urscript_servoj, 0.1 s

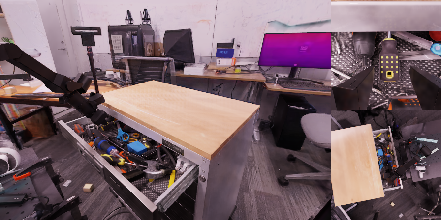R joints 36 113 69 -16 16 25, 399 232 -70, 56 6 -83, 11 -99 1, 42. Camera 198 -474 292, 58 70 -41, 77 -64 -1
servoj([0.6328, 1.9762, 1.2100, -0.2776, 0.2878, 0.4428])
rq_move(130)

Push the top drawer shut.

servoj([0.6804, 1.7988, 1.1708, -0.4787, 0.2749, 0.4779])
rq_move(127)
